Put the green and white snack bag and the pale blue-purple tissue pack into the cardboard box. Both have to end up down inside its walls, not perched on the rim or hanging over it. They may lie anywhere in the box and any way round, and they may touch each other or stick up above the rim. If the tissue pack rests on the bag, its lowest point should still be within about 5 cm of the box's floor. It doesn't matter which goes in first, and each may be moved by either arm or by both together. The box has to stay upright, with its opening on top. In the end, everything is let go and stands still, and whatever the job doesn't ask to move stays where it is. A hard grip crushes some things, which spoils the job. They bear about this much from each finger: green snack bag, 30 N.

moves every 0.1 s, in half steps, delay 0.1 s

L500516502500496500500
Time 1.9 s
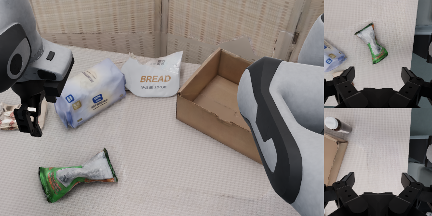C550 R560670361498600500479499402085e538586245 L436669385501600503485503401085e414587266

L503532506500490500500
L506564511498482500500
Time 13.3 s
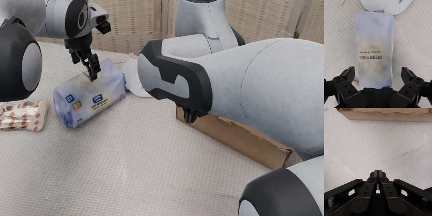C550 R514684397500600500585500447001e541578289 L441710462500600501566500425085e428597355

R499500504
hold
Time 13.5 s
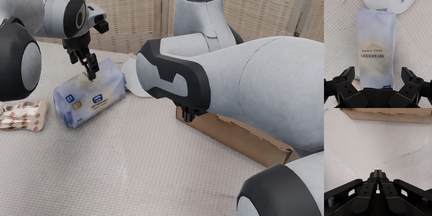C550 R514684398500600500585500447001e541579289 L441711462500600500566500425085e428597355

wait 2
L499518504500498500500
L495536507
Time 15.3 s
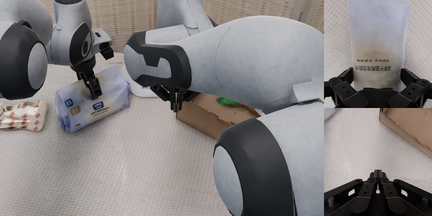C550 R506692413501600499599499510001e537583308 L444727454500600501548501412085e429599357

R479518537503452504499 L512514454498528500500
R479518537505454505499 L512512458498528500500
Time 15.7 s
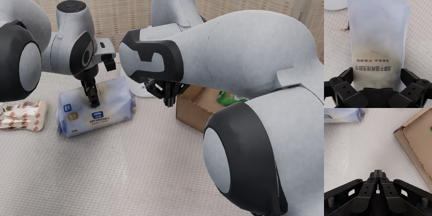C550 R502696421498600502590501545001e535586315 L446727448501600502528501404085e428596353

R480516529503454508499 L509512462498526500500
R484514529503454508499 L509512466496522501500
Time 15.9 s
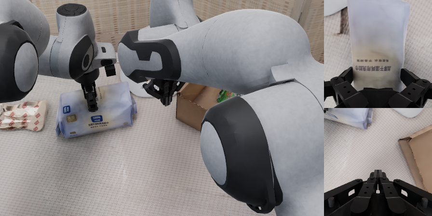C550 R500697424496600502580502559001e535588317 L447727445500600502519501402085e428595352

R484516529503452506499 L505512477496512501500
R478520531503452506499 L502512486
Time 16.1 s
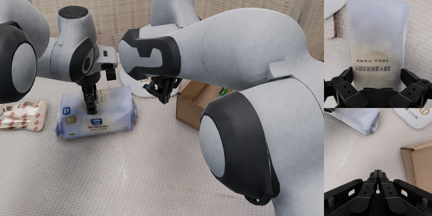C550 R499699427494600502568502573001e535589321 L447727444500600501516501401085e428594351

R477522536503454508499 L501494490
R479522535503454508499 L499476490
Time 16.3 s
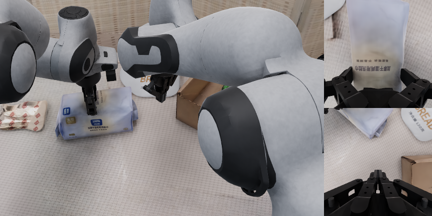C550 R497702430491600502554503584001e535592325 L447726443500600501516501401085e428594351

R477522538503454506499 L497442490
R473524540503454506499 L493418497
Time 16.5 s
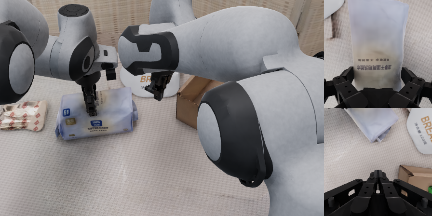C550 R494704434489599502539503592001e535595329 L447720443500600500516500401085e427591347

R474526542503452506499 L458434488499498496460
R476526544503452506499 L424464479501496492460
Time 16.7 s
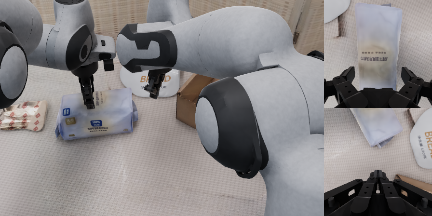C550 R492707437488599501526502597001e535598333 L445713442501600500517500401082e426589343

R474528546503454506499 L393500471501496492460
R471530549503454506499 L391506471503498492460
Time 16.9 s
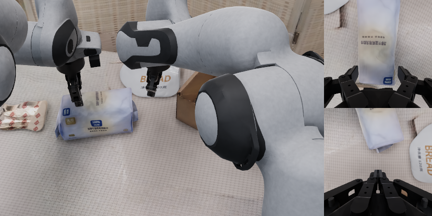C550 R489710443485599500504501600001e536604339 L430713438504600501519500402059e422587339

R476526542503460506499 L409506475501498492460
R481520535501466504499 L416506478501498492460
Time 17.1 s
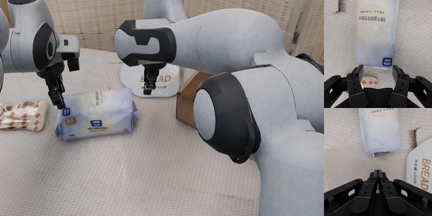C550 R487714447484599498490500599001e536609343 L420714436507600501520500402040e420586337

R487508522500476502499 L441504484501500496460
R488504516500484502499 L460502492502500498464
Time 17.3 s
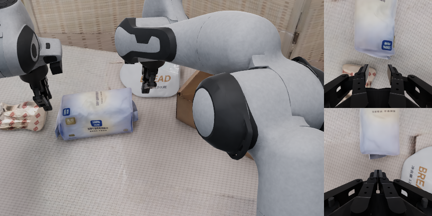C550 R486714450483599497482500598001e536612346 L414714434508600502520500402022e418585337

R495502505502492502499 L487500496500500498473
L496500501500500498482
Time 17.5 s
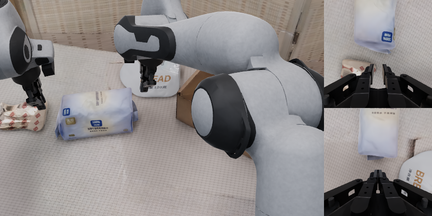C550 R485715450483598497480500598001e536613346 L413714434509600502521500402005e418585336

L502498500500500500491
L502500500
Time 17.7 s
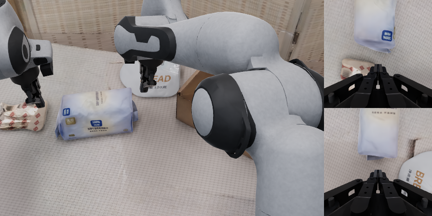C550 R485715450483598497480499598001e536613346 L413714434509600502521500402001e418585336

R498496498
hold
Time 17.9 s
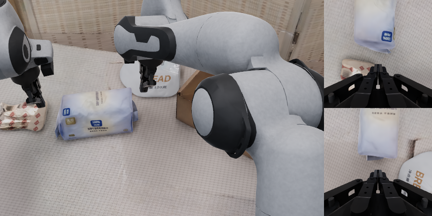C550 R485715450483598497480499598001e536613346 L413714434509600502521500402001e418585336

hold
hold
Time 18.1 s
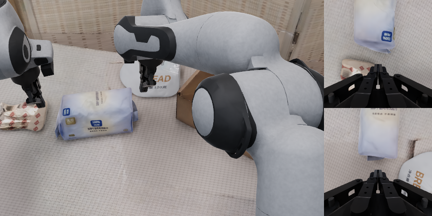C550 R485715450483598497480499598001e536612346 L413714434509600502521500402001e418585336

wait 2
R496516499 L503516504
R492532497498498498499 L505530507
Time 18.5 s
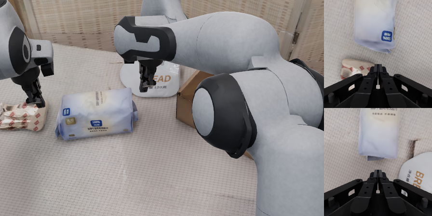C550 R485716449483598497480500598001e536613346 L413716434509600502521500402001e418586338

R490552497 L507552509
R488560502 L510558511
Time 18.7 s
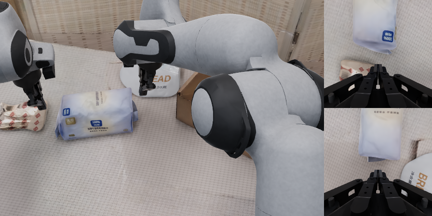C550 R484722449483599496479500598001e535616348 L414721435508600502521500402001e418588341

R492558503 L509558507
R494556503 L509554505
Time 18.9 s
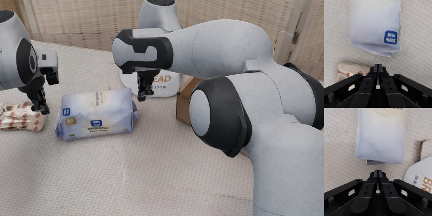C550 R483728449483598496479500598001e535618350 L415728435508600502521500402001e417590345

R486536500 L515534506
R476518499 L523518509
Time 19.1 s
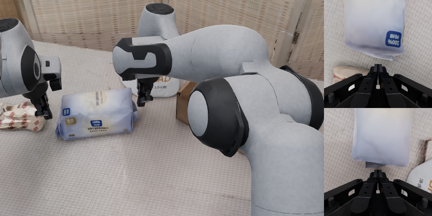C550 R482732448483598496479500598001e534620351 L416731435508600502521500402001e418591347

R469502498 L532502510
R471500498 L531500508
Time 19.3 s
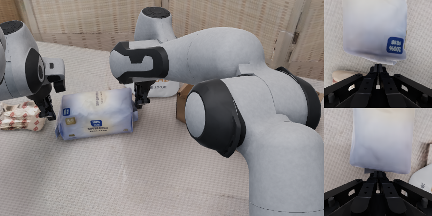C550 R479731448483598496479500598001e533620351 L419731436509600502521500402001e418592348

R478504499 L525502504
R473504498 L525500506
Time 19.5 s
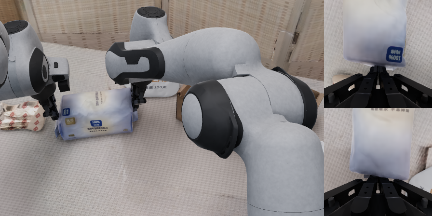C550 R478731448484599497479500598001e532621351 L420731436508600502521500402001e419592348

R475500497 L523496507
R477496495 L521492507
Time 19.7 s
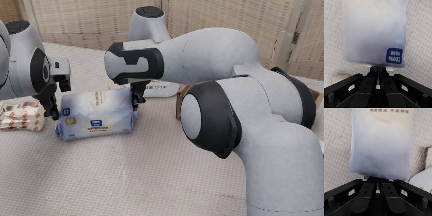C550 R478731448485599497479500598001e532621351 L420731436508600502521500402001e419592348

R479480495 L521476507
R479464495 L521460505
